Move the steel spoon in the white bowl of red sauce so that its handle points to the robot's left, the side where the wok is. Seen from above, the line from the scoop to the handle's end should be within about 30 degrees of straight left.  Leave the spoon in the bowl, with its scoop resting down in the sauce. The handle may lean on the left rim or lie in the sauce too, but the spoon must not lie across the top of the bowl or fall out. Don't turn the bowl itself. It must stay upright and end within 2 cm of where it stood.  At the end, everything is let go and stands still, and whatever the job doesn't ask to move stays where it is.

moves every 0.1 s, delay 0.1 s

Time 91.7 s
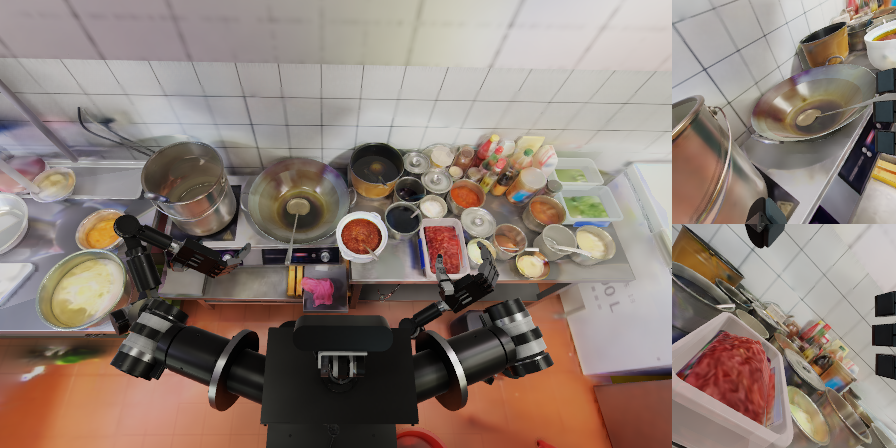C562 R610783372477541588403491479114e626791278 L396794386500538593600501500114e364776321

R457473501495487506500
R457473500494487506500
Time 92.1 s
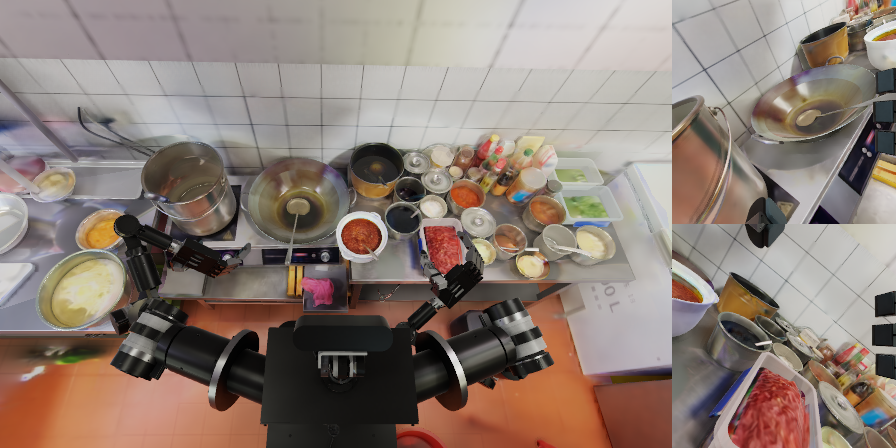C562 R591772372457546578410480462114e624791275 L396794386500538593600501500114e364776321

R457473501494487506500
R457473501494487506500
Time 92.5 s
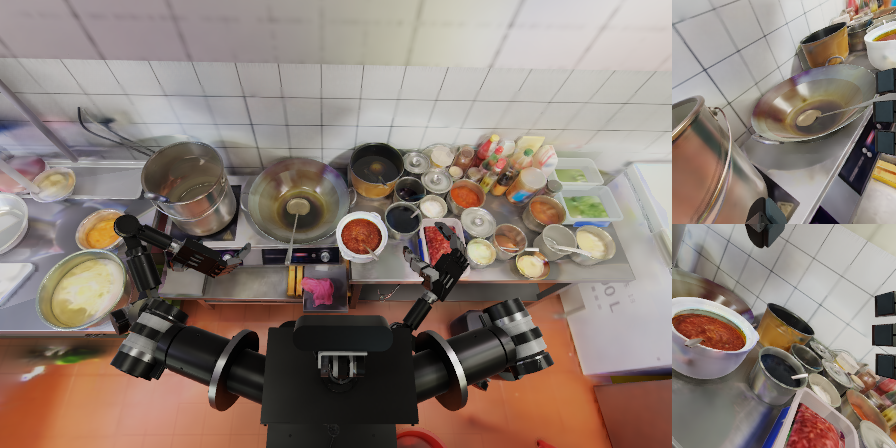C562 R571760373437548561422468446114e616792275 L396794386500538593600501500114e364776321

R471482500494486506500
R480495500496490504500
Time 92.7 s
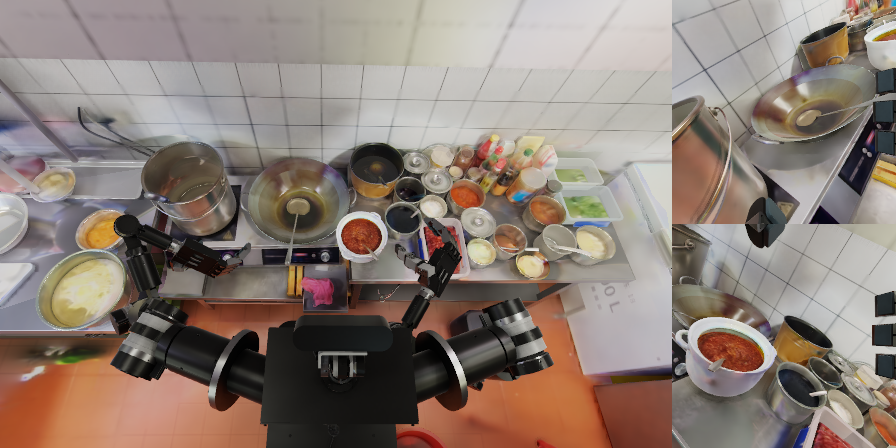C562 R566757373431549554428463441114e615792275 L396794386500538593600501500114e364776321

R487505500498495503500
R489509500498496502500
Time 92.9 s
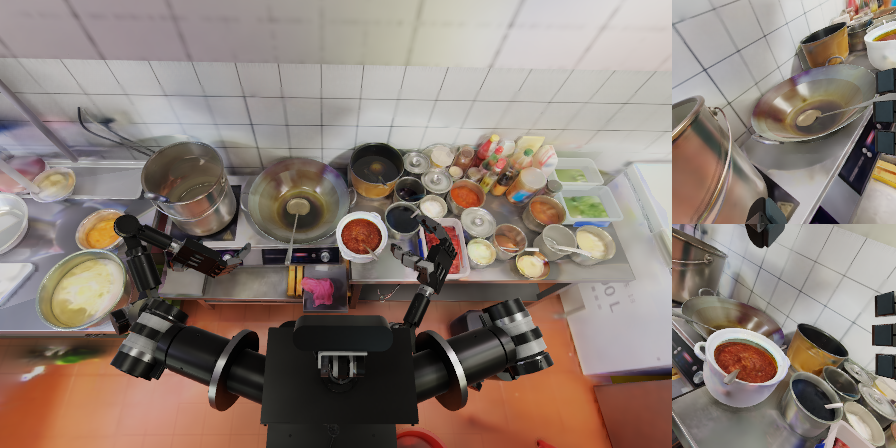C562 R563758373427547550432460439114e614792274 L396794386500538593600501500114e364776321

R489508500498495502500
R489508500498495502500
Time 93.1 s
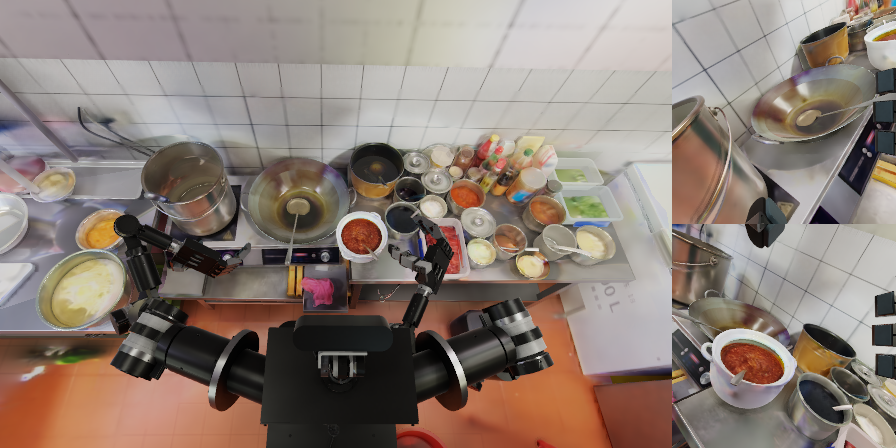C562 R561760373426547547434458437114e615792274 L396794386500538593600501500114e364776321

R490507500498496501500
R491508500498496501500
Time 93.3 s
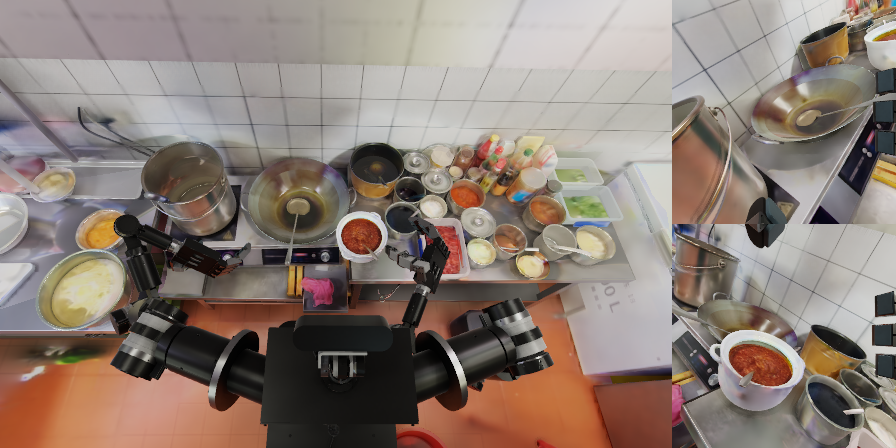C562 R559761373424547544436457436114e615791274 L396794386500538593600501500114e364776321

R491510500498495502500
R491511500498495502500
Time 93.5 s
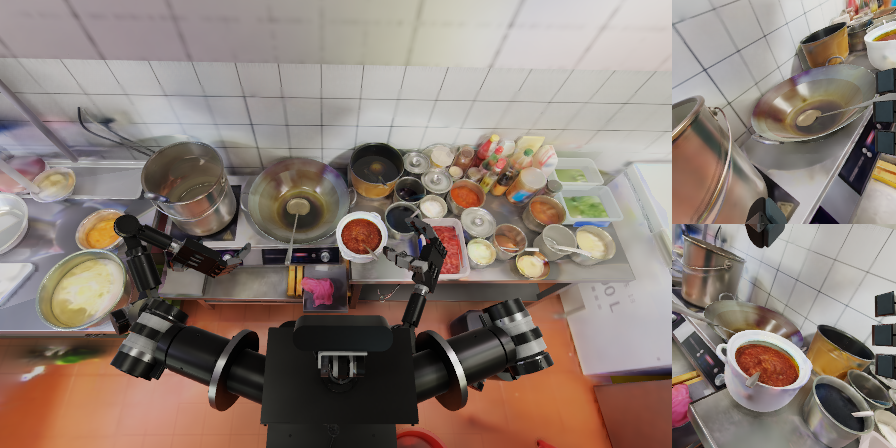C562 R557763373421546541439455434114e616791274 L396794386500538593600501500114e364776321

R492512500498495502500
R492511500498495502500
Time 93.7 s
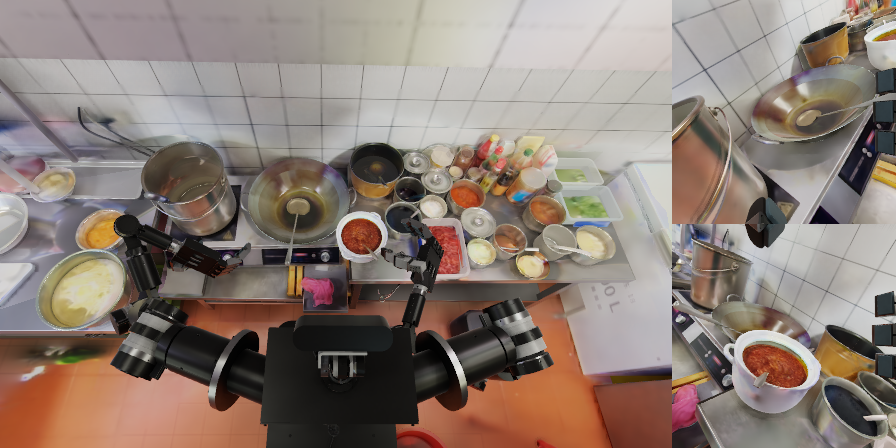C562 R556766373419546537443453433114e618791274 L396794386500538593600501500114e364776321

R493509500498496501500
R494510500498496501500
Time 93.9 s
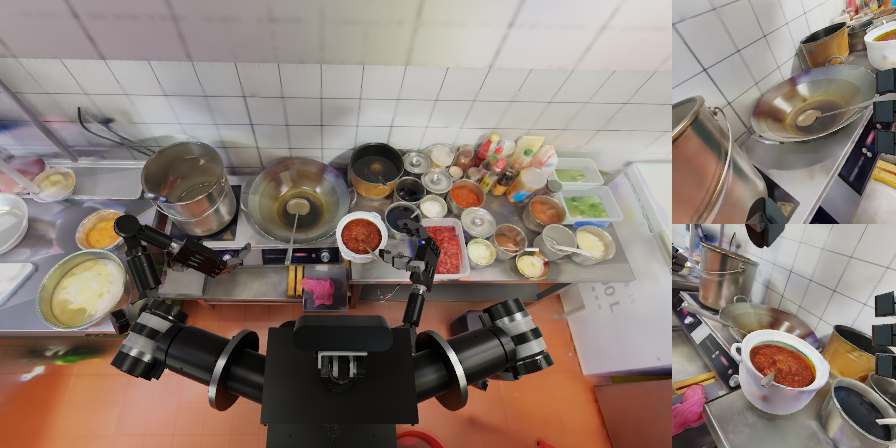C562 R554768373417545533446451432114e620791275 L396794386500538593600501500114e364776321

R495512500498496502500
R495513500498496502500
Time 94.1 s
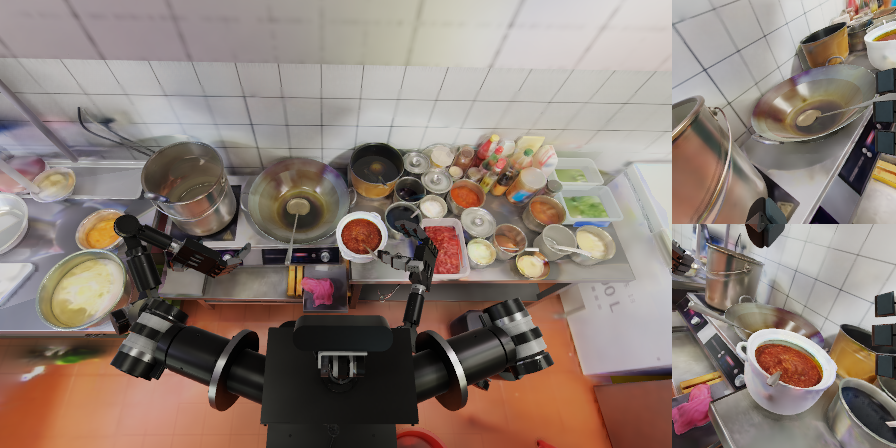C562 R553770373416545530448449431114e621791275 L396794386500538593600501500114e364776321

R495513500498496502500
R495513500498495501500
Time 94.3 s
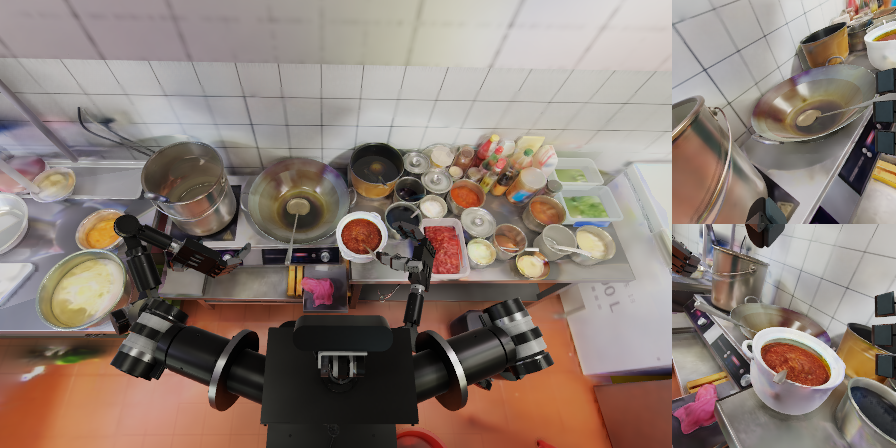C562 R552773373414544527451447431114e623791275 L396794386500538593600501500114e364776321

R495512500498495501500
R495509498
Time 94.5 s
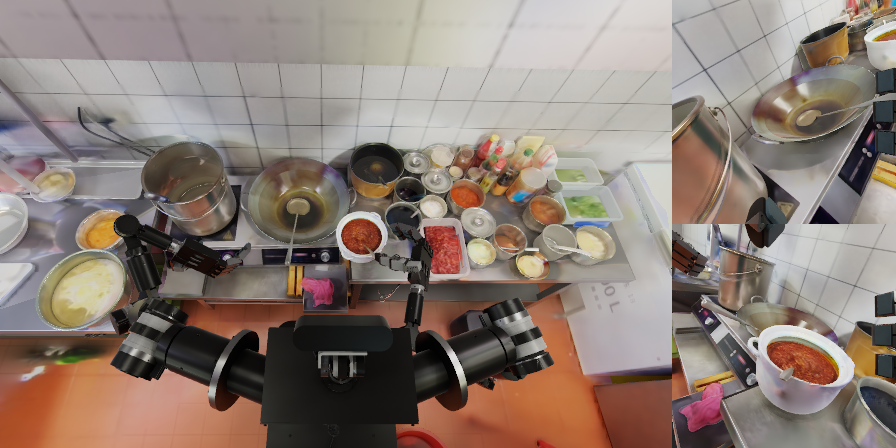C562 R551776373413543523455445430114e625791275 L396794386500538593600501500114e364776321

R495507496
R494506495
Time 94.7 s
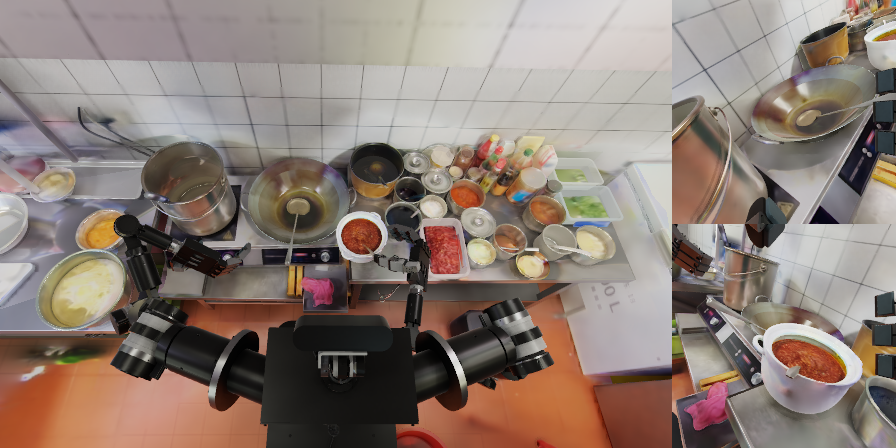C562 R550778372413543522455445429114e625791275 L396794386500538593600501500114e364776321

R495505495
R496505496
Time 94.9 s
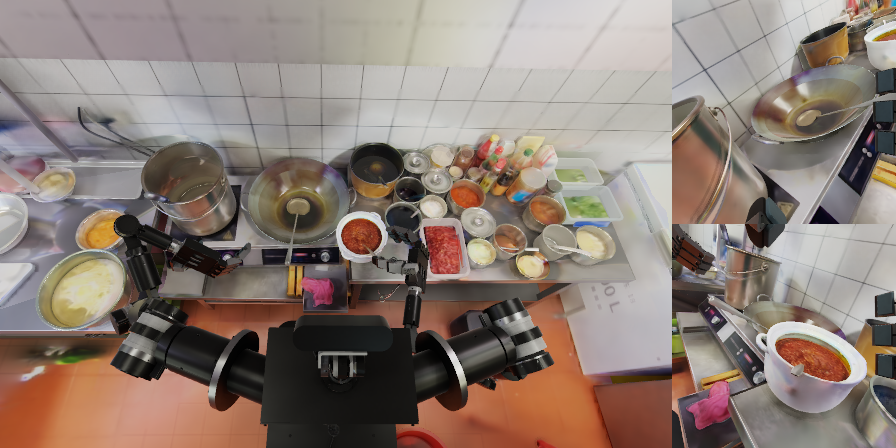C562 R549779371413543522455445429114e625791274 L396794386500538593600501500114e364776321

R496504497
R497504497
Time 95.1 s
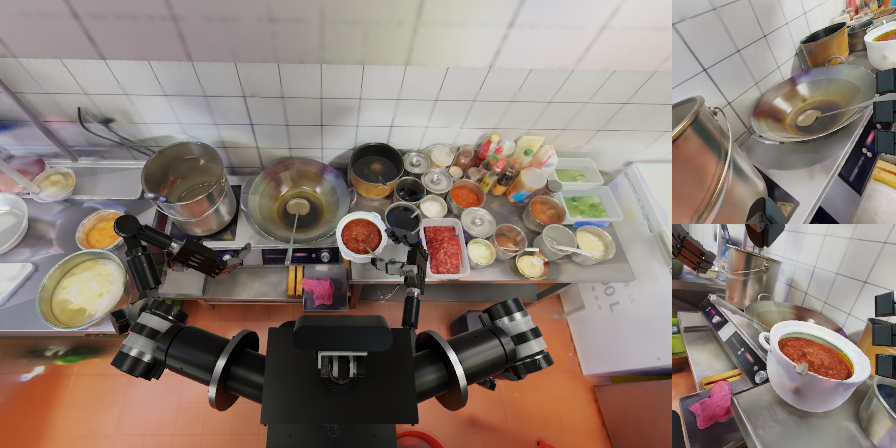C562 R548780371413543522455445429114e624791274 L396794386500538593600501500114e364776321

R497503497
R497503497
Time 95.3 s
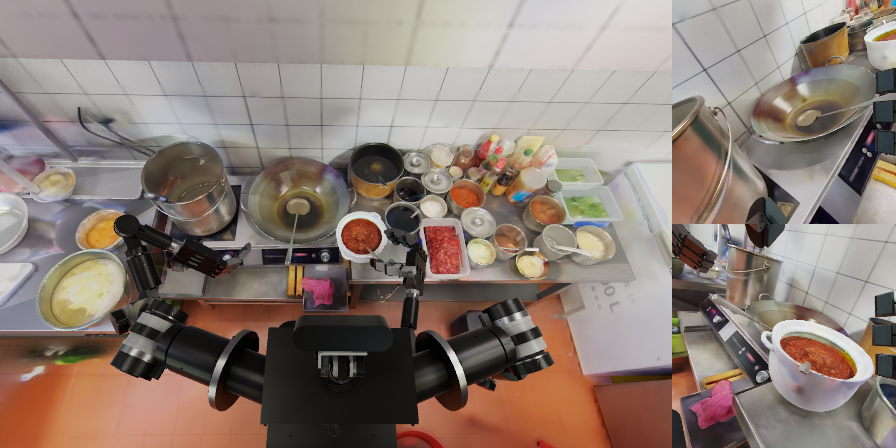C562 R547781370413543522455445429114e624791274 L396794386500538593600501500114e364776321

R497503497
R497503498
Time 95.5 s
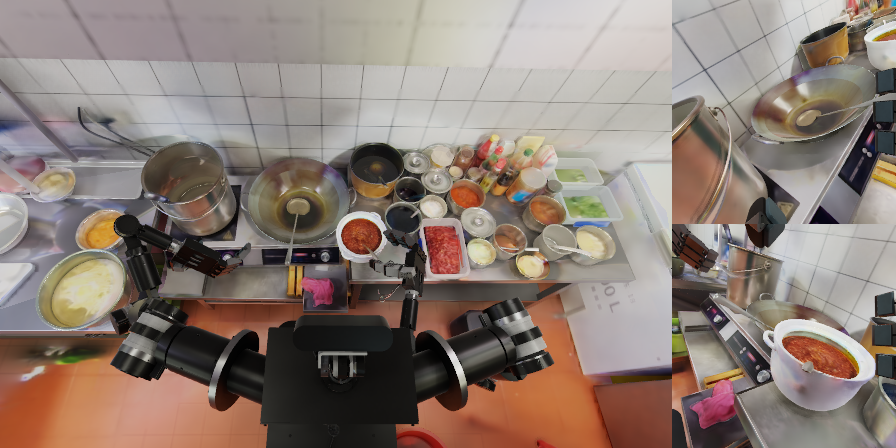C562 R547782369413543522455445429114e624791274 L396794386500538593600501500114e364776321

R498502498
R498501498
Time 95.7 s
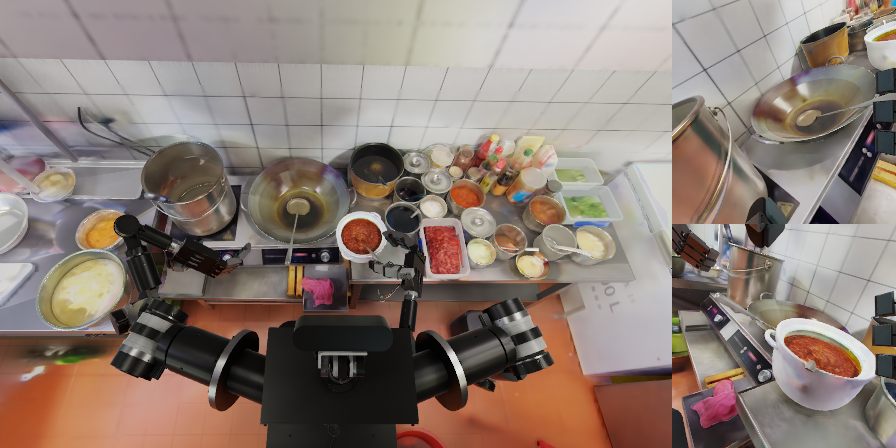C562 R546782369413543522455445429114e624791273 L396794386500538593600501500114e364776321

R498501498
R499502499
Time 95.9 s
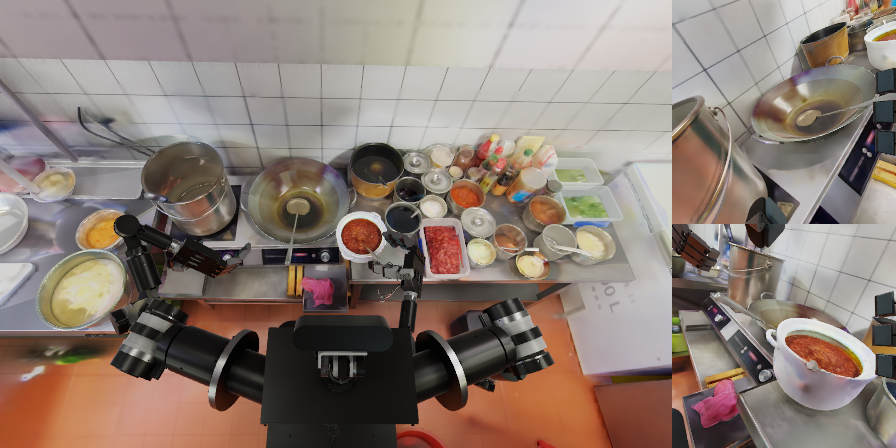C562 R546782369413543522455445429114e623791273 L396794386500538593600501500114e364776321

R499502499
R498501499
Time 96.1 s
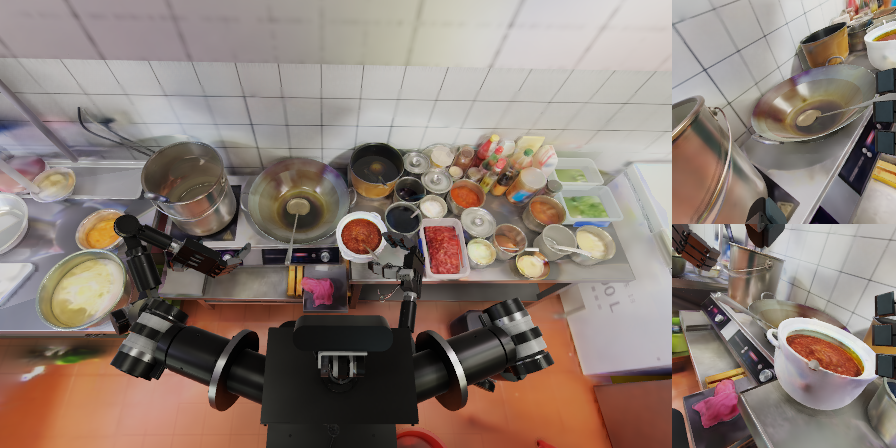C562 R546783368413543522455445429114e623791273 L396794386500538593600501500114e364776321

R498501499
R499501498
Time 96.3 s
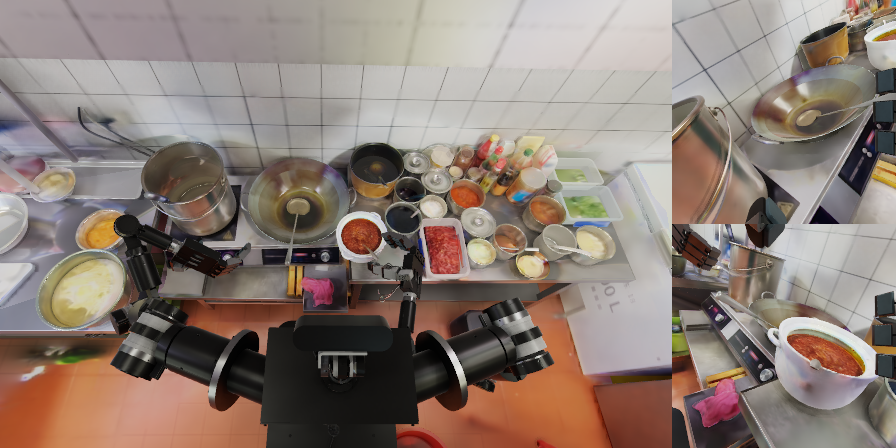C562 R545783368413544522455445430114e623791273 L396794386500538593600501500114e364776321

R499501498
R498501499
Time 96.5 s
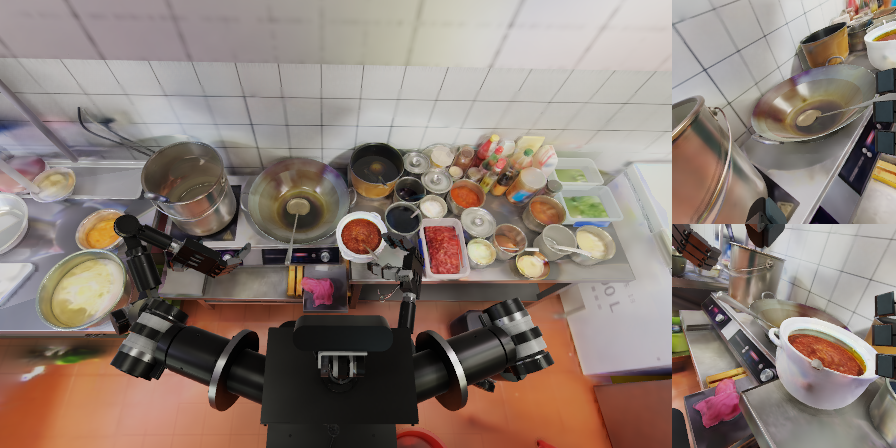C562 R545784368413543522455445429114e623791273 L396794386500538593600501500114e364776321

R498501499
R499501499
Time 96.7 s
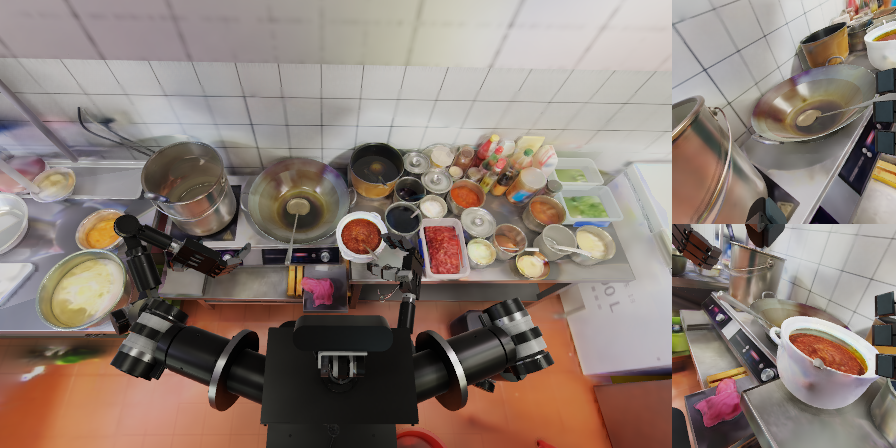C562 R545784368413544522455445430114e623791273 L396794386500538593600501500114e364776321

R499501499
R499501499
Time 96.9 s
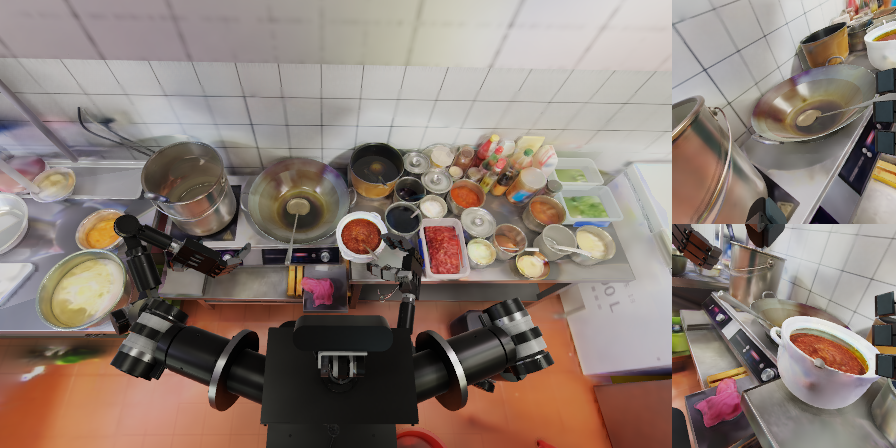C562 R545784367413544522455445430114e623791273 L396794386500538593600501500114e364776321

hold
hold
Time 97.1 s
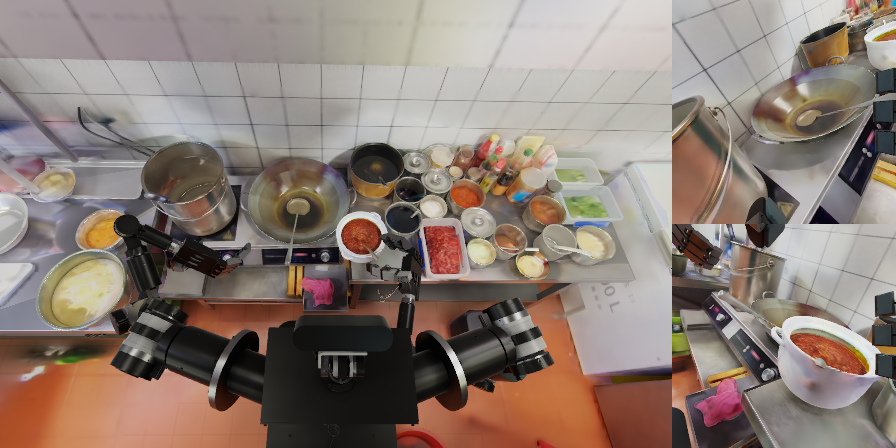C562 R545784367413544522455445429114e623791273 L396794386500538593600501500114e364776321

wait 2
R496503497
R492507495500498500500
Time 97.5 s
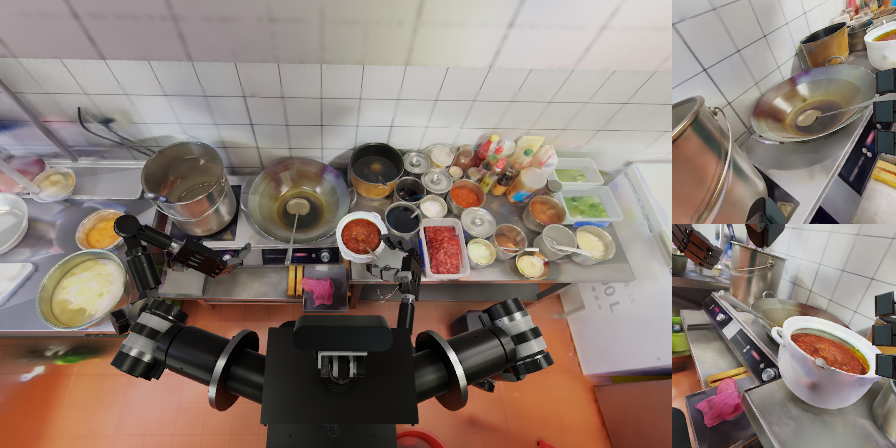C562 R544785367413543522455445429114e623791273 L396794386500538593600501500114e364776321

R491509494500497500500
R491509494500497500500
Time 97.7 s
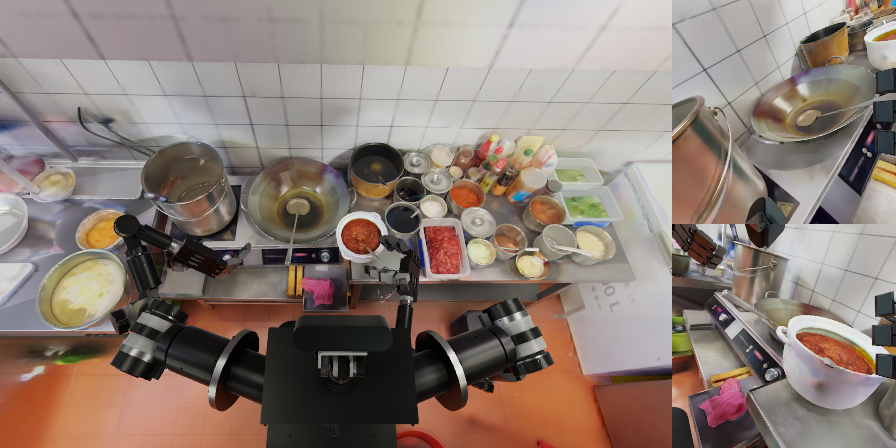C562 R542787365412543520457445429114e623791272 L396794386500538593600501500114e364776321

R491509494500497500500
R491509494500497500500
